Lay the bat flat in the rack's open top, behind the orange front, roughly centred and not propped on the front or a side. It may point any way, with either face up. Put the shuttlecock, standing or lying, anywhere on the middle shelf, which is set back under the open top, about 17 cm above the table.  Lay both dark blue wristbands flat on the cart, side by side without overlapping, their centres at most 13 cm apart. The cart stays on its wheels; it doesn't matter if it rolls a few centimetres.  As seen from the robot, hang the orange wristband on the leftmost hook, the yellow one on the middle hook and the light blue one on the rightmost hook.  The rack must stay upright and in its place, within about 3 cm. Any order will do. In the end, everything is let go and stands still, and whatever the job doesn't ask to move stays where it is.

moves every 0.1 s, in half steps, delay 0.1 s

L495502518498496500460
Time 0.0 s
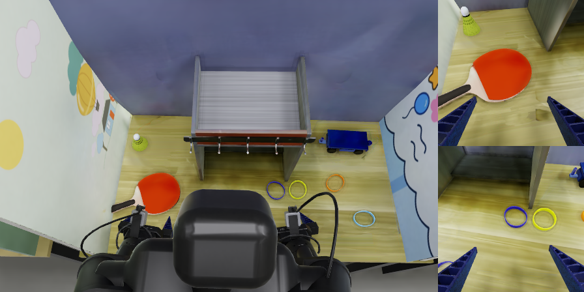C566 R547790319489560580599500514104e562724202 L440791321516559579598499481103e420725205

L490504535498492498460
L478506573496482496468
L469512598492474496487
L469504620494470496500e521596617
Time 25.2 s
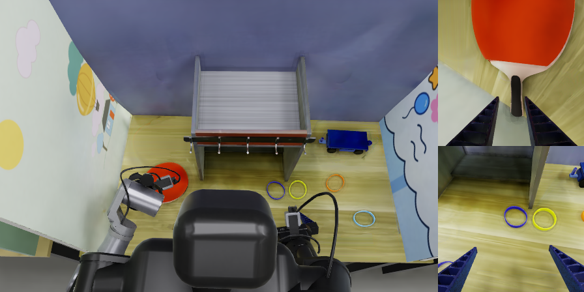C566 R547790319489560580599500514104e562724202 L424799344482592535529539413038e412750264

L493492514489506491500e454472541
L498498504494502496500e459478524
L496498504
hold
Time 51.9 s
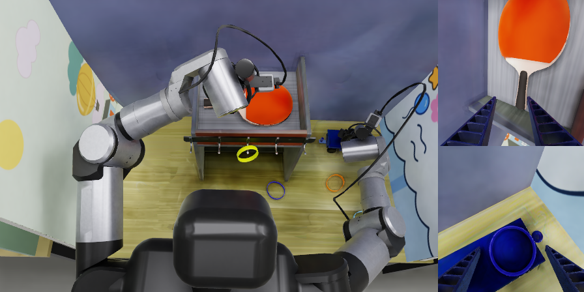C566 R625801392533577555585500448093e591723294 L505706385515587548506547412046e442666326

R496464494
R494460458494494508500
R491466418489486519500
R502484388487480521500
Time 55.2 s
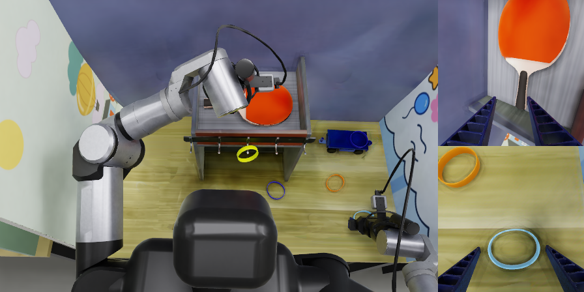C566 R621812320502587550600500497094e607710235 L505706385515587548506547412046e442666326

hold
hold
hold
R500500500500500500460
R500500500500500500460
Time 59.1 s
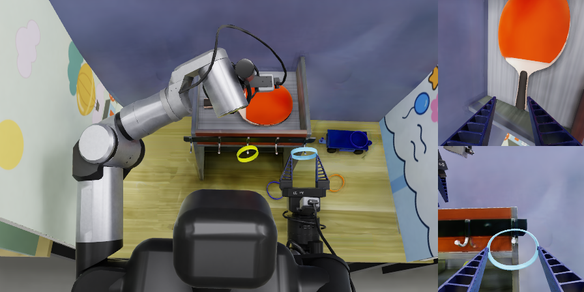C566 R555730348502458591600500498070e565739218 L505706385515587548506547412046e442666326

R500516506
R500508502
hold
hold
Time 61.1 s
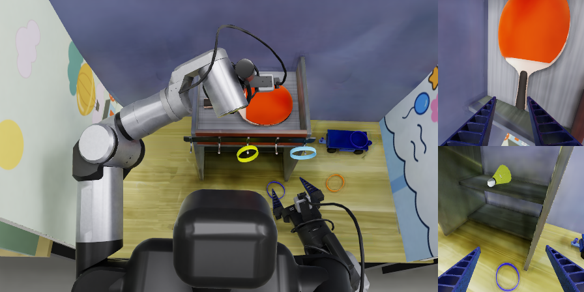C566 R547774340465531589592491539094e587725218 L505706385515587548506547412046e442666326

R484592497447474477500
R482580497451478479500
R484576497455480481500
R488554499467484486500
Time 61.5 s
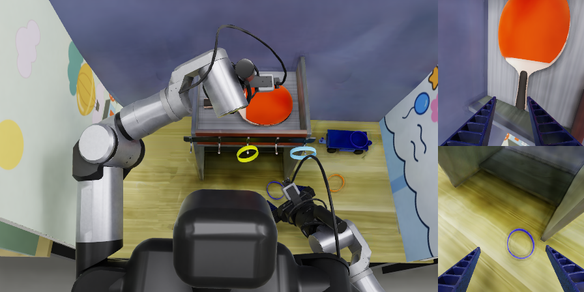C566 R544794338459567562582497557094e594729234 L505706385515587548506547412046e442666326

R492534500479490491500
R496516500490496497500
R498504500
hold
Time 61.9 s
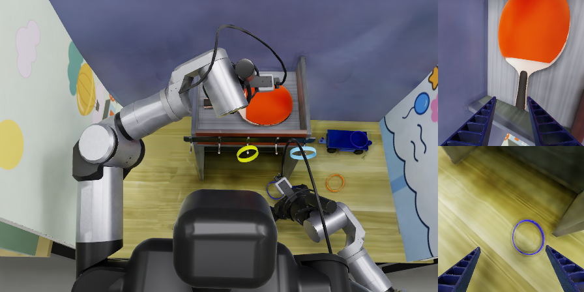C566 R543800338460577550578500562094e596732245 L505706385515587548506547412046e442666326

hold
hold
R496510504500500500460
R494520508500500500460
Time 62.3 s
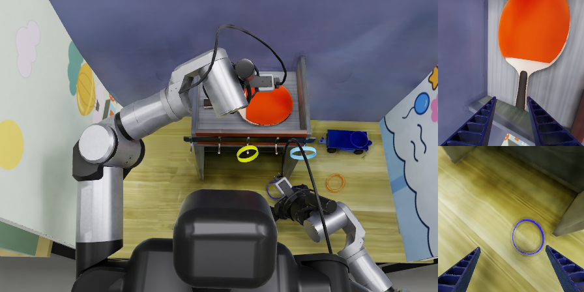C566 R543800338460577550578500562088e595732245 L505706385515587548506547412046e442666326

R489538513500500500460
R485548519500500500473
R485544515500500500485
R491536515500500500495
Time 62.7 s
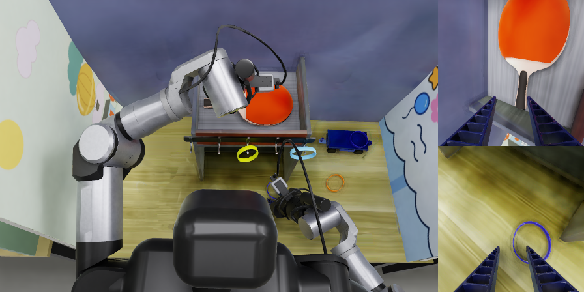C566 R540808340460577550579500562037e592736248 L505706385515587548506547412046e442666326

R492524508
R494516506
R496506504
hold
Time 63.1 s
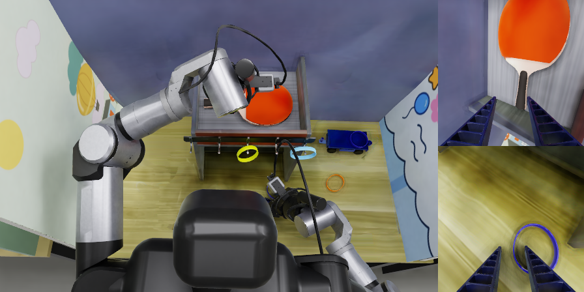C566 R539812342460577550579501562035e590738250 L505706385515587548506547412046e442666326

hold
hold
R500500500502500500466
R500500500502500500466
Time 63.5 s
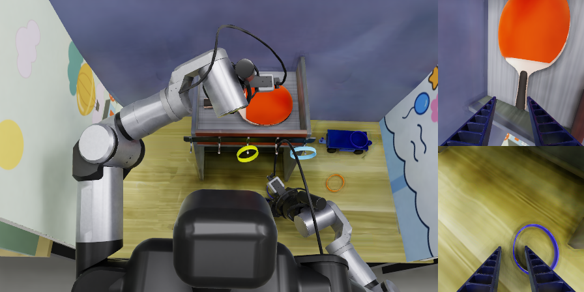C566 R539812342460577550579500562028e590738250 L505706385515587548506547412046e442666326

R500502498500500500480
hold
hold
hold
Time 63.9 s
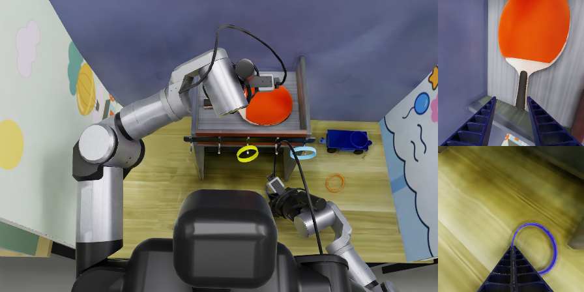C566 R539812342460576551578500562003e590738249 L505706385515587548506547412046e442666326

R504484496500502500498
R508466492498504502498
R539456474495524512498
R570456456491542523498
R596466489493542516498
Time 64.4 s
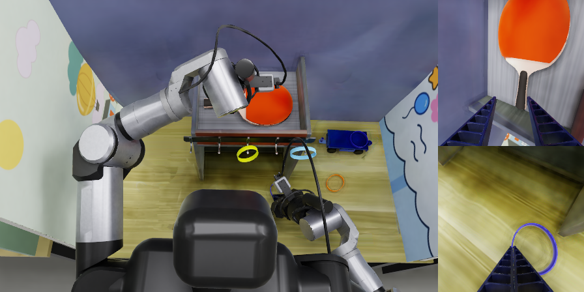C566 R542807340460576552583505556003e592736245 L505706385515587548506547412046e442666326

R606468538496538506498
R604470574500532500498
R597474587500526498498
R588474597500524496498
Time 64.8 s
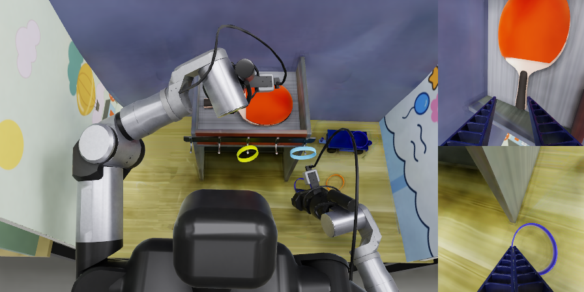C566 R564800346471575559595514529003e596731244 L505706385515587548506547412046e442666326

R582476602502522494498
R574478606502520492498
R572480608499518490498
R566480610501518490498
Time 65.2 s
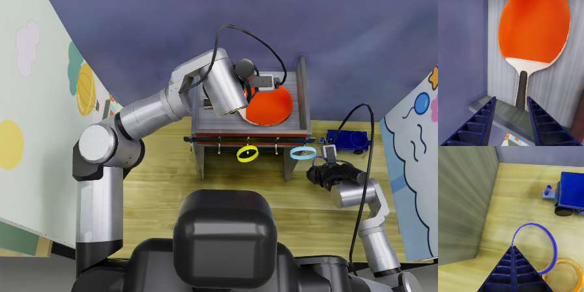C566 R580796366484576562599509514003e596732260 L505706385515587548506547412046e442666326

R568484608501520490498
R557488595500516492499
R549488585500514494499
R535492560500510496499
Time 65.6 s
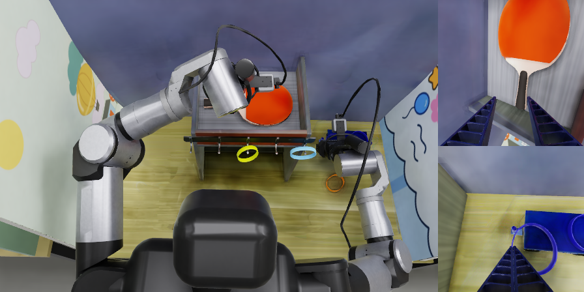C566 R593793387497577564600502502003e594731278 L505706385515587548506547412046e442666326

R522494539500506498499
R511498517
R502498508
hold
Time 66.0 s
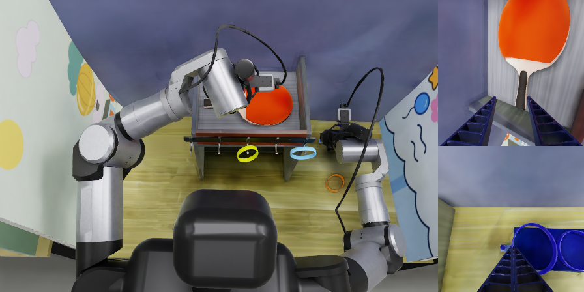C566 R597792393501577564600501498003e592729286 L505706385515587548506547412046e442666326

hold
hold
R502512502
R506526500
R506538498
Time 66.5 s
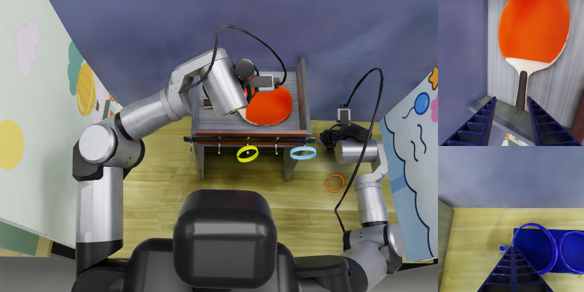C566 R597794394501577564600501498003e591729286 L505706385515587548506547412046e442666326

R504540498
R500530498
R500518500
R500506502
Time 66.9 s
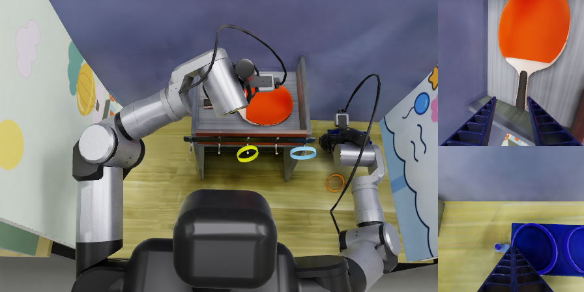C566 R598800393501577564600501498003e589730287 L505706385515587548506547412046e442666326

hold
hold
hold
R500498500500502500540
R500498500500502500540
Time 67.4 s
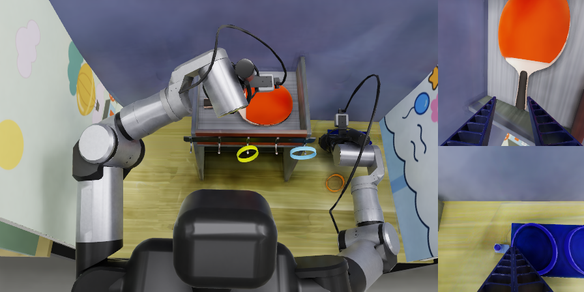C566 R598801393501577564600501498008e589730287 L505706385515587548506547412046e442666326

R498482496500500500540
R500468492500500500540
R508464461502488500540
R512472429504474500532
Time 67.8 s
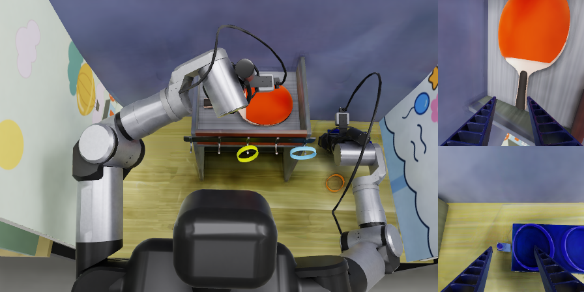C566 R597797392499577564600501500068e591730284 L505706385515587548506547412046e442666326

R522500397502466498516
R522518387502462498505
R523524377498464498500
R521520379498466498500
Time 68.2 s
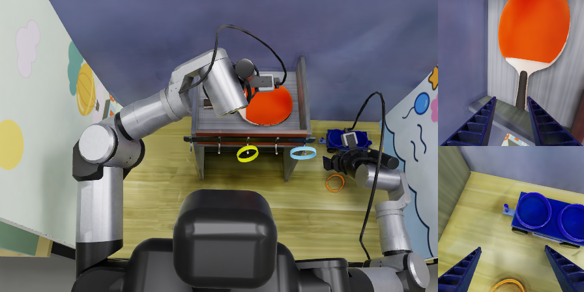C566 R600797372482576563597501526092e601726266 L505706385515587548506547412046e442666326

R516514397498472498500
R515514409498478498500
R510506437498484498500
R509506455498492498500
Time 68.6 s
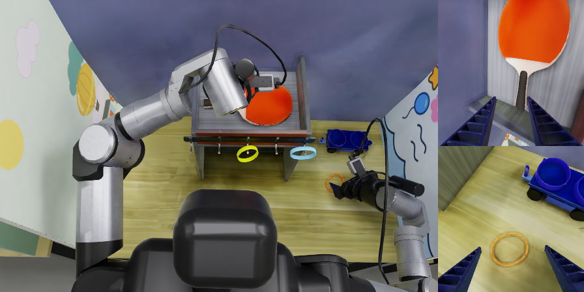C566 R602800352471576558589500545092e604723253 L505706385515587548506547412046e442666326

R503500482
R502500492
hold
hold
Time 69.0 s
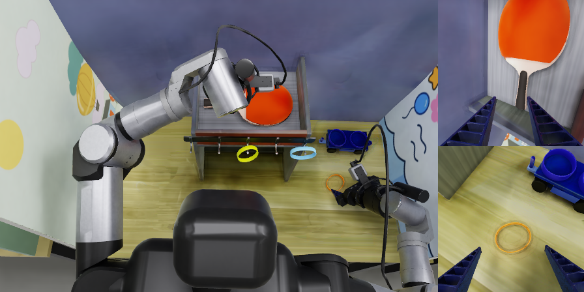C566 R602800348470577557588500548092e605722250 L505706385515587548506547412046e442666326

hold
R500510504
R496520508
R491538515
R489548521
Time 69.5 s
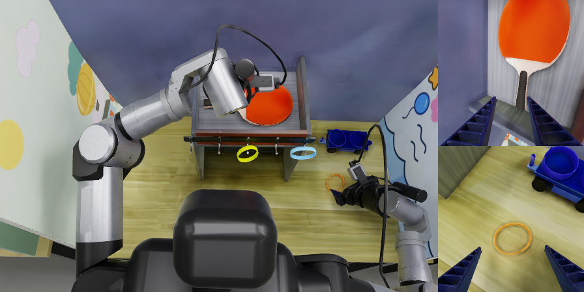C566 R602803349470577557588499547092e604723252 L505706385515587548506547412046e442666326

R491544519
R493536516
R495524510
R496516506
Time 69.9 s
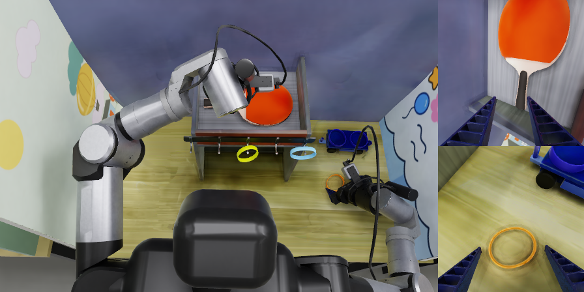C566 R600811353470577557588500547092e601728257 L505706385515587548506547412046e442666326

R500508504
R498504502
hold
hold
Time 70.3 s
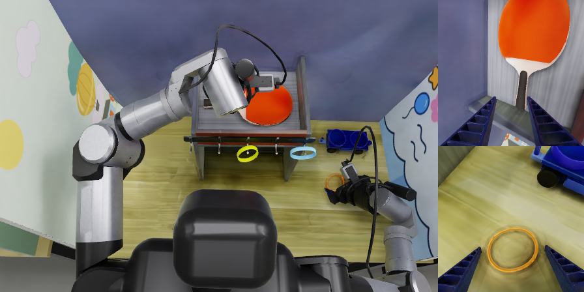C566 R600812353470577557588500547092e600729258 L505706385515587548506547412046e442666326

R498500500500500502460
R498500500500500502460
R500500500500500500460
R500500502500500500460
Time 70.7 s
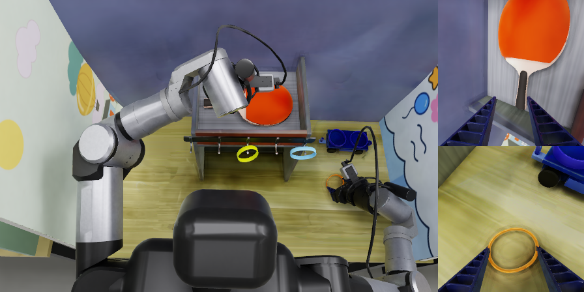C566 R600812353469577557588500547068e600729258 L505706385515587548506547412046e442666326

R500500502500500500460
R500500500500500500460
R496484496502498498490
R490468495
